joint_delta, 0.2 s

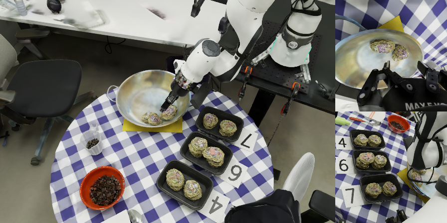R joints -9 46 -29 -128 -21 193 88, 469 -374 127, 20 -39 -90, 98 1 21, 76. Camera 1042 -60 958, -53 -28 -80, -47 88 0

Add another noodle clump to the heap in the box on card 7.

R506529493522513511507501
